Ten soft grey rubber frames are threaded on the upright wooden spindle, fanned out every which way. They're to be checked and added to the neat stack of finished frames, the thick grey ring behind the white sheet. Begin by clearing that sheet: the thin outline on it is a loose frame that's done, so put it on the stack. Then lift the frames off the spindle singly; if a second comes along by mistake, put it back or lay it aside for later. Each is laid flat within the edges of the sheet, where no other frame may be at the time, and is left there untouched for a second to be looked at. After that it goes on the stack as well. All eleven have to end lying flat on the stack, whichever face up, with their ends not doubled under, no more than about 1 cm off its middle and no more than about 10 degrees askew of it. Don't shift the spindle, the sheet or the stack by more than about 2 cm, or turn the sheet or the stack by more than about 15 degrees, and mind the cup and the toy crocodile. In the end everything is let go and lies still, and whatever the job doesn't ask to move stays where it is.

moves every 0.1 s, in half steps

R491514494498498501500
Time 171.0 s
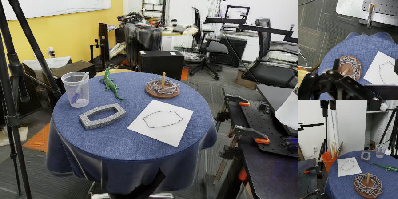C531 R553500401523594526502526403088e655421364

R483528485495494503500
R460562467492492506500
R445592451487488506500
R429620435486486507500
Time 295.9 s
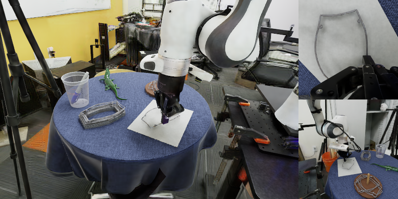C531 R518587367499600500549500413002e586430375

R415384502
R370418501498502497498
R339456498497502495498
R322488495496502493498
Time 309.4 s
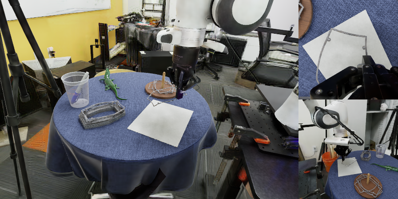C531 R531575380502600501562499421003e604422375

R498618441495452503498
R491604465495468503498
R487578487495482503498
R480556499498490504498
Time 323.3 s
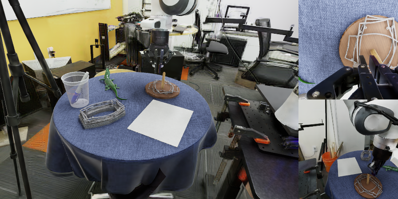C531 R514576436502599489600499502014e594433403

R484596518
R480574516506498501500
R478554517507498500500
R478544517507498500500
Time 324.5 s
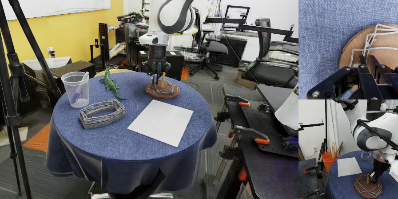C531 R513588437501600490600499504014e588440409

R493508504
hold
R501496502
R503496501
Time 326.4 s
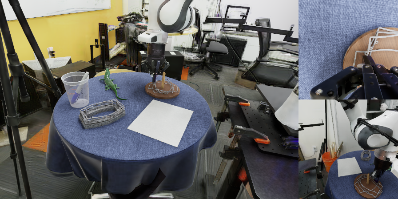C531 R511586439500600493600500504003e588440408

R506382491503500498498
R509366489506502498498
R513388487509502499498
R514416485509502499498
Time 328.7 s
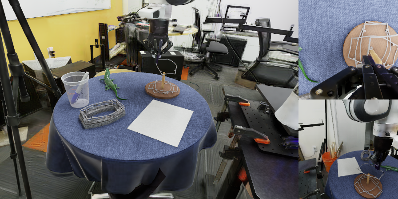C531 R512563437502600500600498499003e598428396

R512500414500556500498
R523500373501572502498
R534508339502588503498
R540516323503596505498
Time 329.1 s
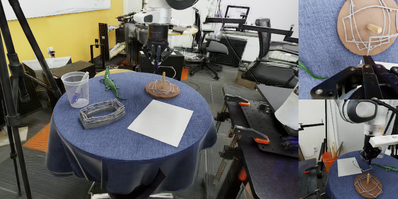C531 R512566419504600499593496463003e597427391

R546546329502600506498
R546574343502600506498
R540598374502590506498
R535612402502582506498
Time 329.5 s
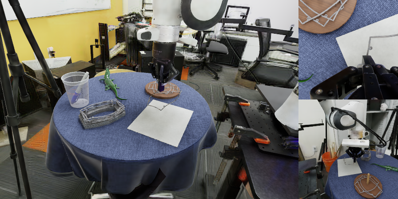C531 R516577394503600499565497424003e594427385

R522604444502556506498
R514590474501536504498
R506564498501520504498
R501544509502512506498
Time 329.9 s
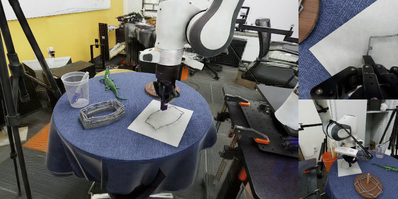C531 R519590387503600498549497413003e586432385

R496522512502506506498
R492508510502502506498
R494500509502502506498
R493498507502502506498
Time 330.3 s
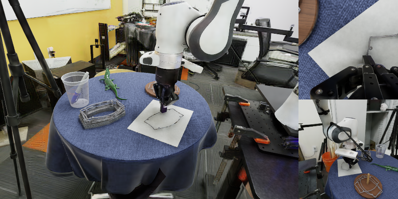C531 R519592388503600498548497412003e584433385

R496498508502500506498
R497498507
R500500507502500503521
R505500504501500502521
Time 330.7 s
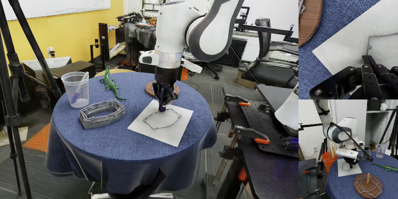C531 R518592389501600499548499412009e583434385

R506500501501500502518
R505500497500500500509
R507484496
R504466495
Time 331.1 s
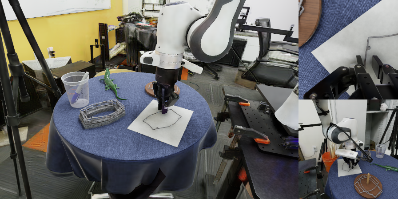C531 R518592389501600499548499412023e584433385

R524454464500492500500
R543444432500484500500
R561452412499468498500
R568460408501456497500
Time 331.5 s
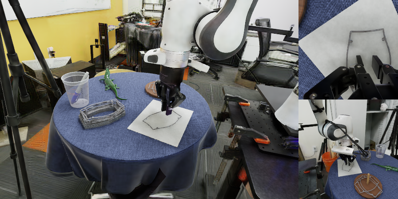C531 R522588379500600499556499417023e588430382

R556472433502452499500
R542478459502454499500
R523484484500468500500
R512486499500480500500
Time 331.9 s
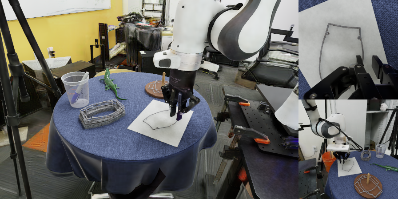C531 R528586372501600499570499429023e592427378

R505488504501488502500
R503488505501492502500
R502488506
R502488506
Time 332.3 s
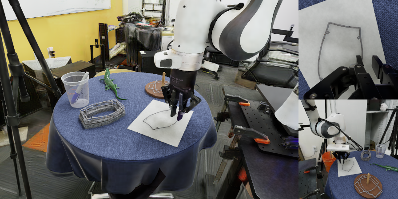C531 R528586372501600500572499431023e592427378

R502490506
R503492505
R504496502
hold
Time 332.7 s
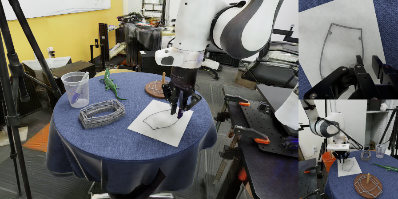C531 R529585372500600500573500432023e594426378

hold
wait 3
R497516499
R496530501
R493542500499498498500
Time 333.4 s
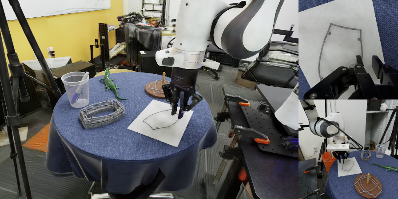C531 R529586372501600500574499433023e593426379

R490552500
R486550497
R482546495
R482534495
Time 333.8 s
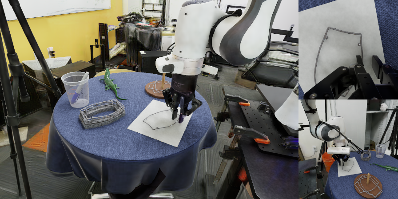C531 R530591373502600499575498434023e589429380

R482524495
R482518495
R483514497
R483512497
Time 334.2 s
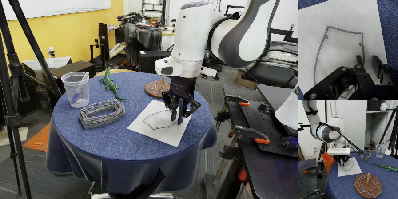C531 R529592373501600499575498434023e587430380

R486512497
R492510498
R494506499
hold
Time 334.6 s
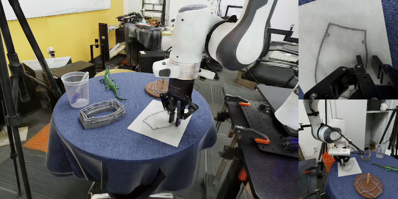C531 R528593372501600499574499433023e585431380

hold
hold
R501500502500500500477
R501500502500500500477
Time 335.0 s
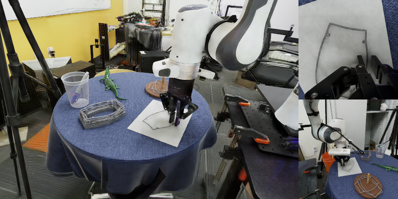C531 R528593372501600499574499433020e585431380

R502500499500500500480
R503500498500500500490
R503484498
R503468498
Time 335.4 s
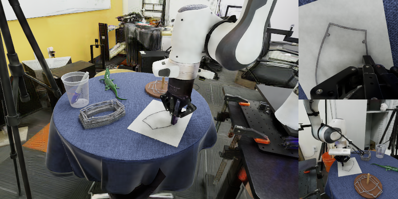C531 R528593372501600499574499433002e585431380

R502428499
R502390499
R462374504
R426374509503502498498
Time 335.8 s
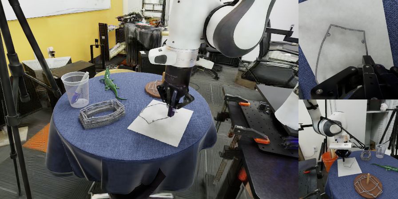C531 R522582371499600499573500432002e592427379

R381408506
R347448500499502496498
R327482494496504493498
R314506489494506492498
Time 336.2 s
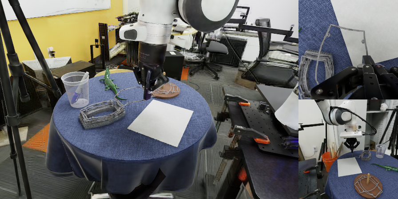C531 R500570372497600501572503431002e590428379

R330524488494506492498
R349532491496504491498
R396534496497502492498
R433532497500502493498
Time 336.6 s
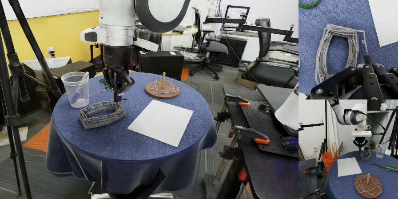C531 R479574371498600499571501430002e576439382

R467528498500500493498
R486522497
R496518498
R500514500
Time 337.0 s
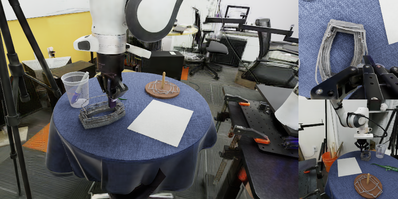C531 R476579371499600499571500430002e572443382

R502514499
R502512499
R501514497
R498514497
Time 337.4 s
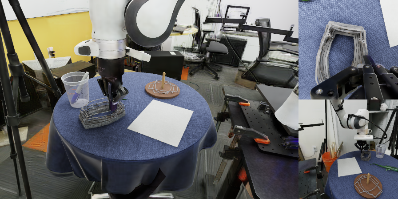C531 R476582372501600499571499430002e570445383

R498512497
R496512498
R495506496
R495502496
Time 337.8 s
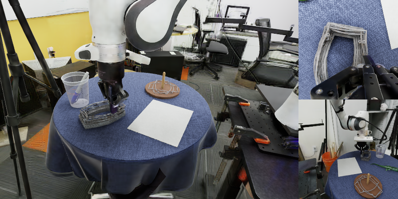C531 R477584372502600499571498430002e569446383

R495498496
R495496496
R495494496
R495494496
R496496498
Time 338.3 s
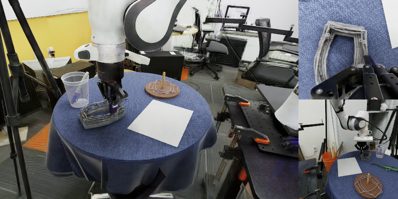C531 R476584371501600499571499430002e569446383

hold
hold
hold
hold
R503500501500502500514
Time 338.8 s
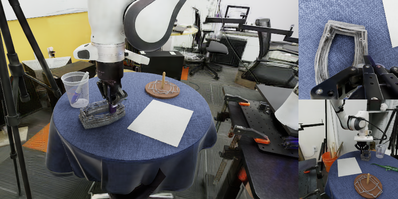C531 R476584371501600499571499430003e569446382

R503500501500502500512
R502500499500500500510
hold
R502484499
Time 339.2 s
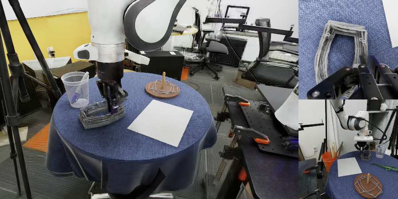C531 R476584371501600500571499429014e569446382

R502468499
R512436518498504501500
R526408535497508499500
R562402577493518497500
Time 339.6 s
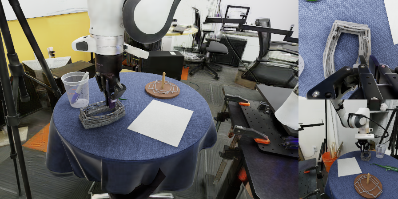C531 R474578374499600500569501427014e572443383

R594408610491526494500
R619426637486534493500
R633440646486538493500
R637454644483544492500
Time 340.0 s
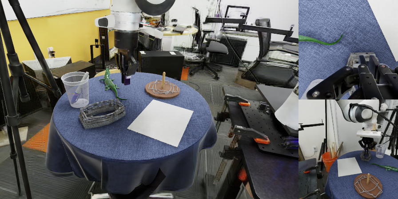C531 R484568393500600496556497417014e582435387

R635460638481548494500
R631468636481552494500
R627474634479552495500
R624482633479554495500
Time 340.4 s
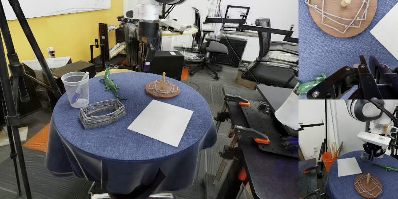C531 R501564418500599488530489405014e592430393

R622488633479554495500
R610492623481552496500
R600494611479550497500
R577494581480546499500
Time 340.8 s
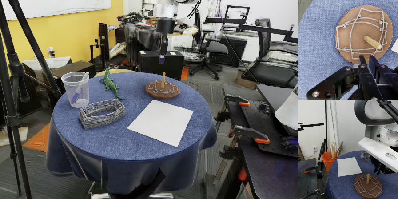C531 R519564444497598480496480402014e598429399

R554492555480544499500
R532492529483536500500
R517492515484532498500
R506494501487522499500
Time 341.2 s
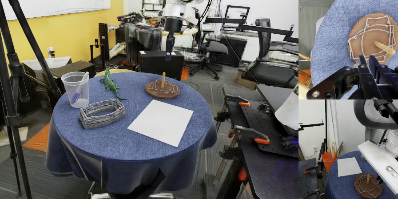C531 R525564451494597476478475406014e600429401

R501496494490514500500
R499496491491506501500
R499498491493504500500
R499498491493502500500
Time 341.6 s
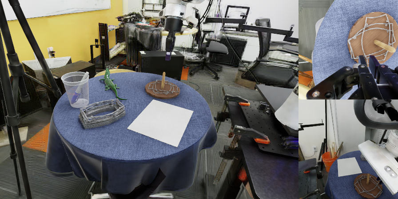C531 R525564452493597475475474407014e600429402

R499498491493502500500
R498498494494502502500
hold
hold
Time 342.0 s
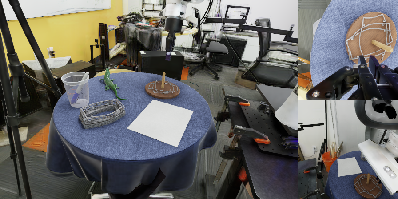C531 R525564451493596473473472408014e601429402

hold
hold
hold
hold
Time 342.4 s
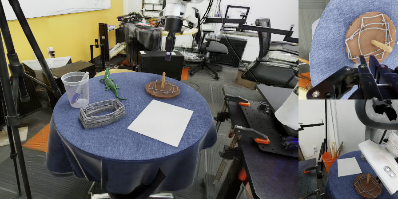C531 R525564451493596472474471408014e601430402

hold
hold
R502514496
R503530491
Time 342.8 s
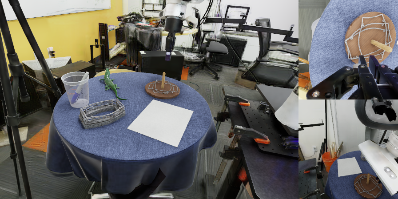C531 R525564450492596472474471408014e601430402

R504564478
R506592469
R505604468
R503602469
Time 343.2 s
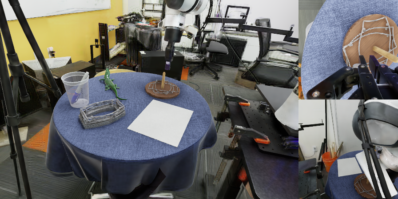C531 R525575446493595470474469408014e597433406

R500584478
R499566484
R497550488506500501500
R496538491506500501500
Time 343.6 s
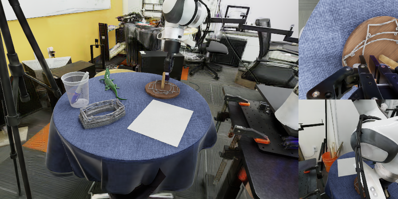C531 R525586443493595470474469409014e593438410

R496530493506500501500
R497524495507500503500
R496516498507500503500
R497510499507500500500
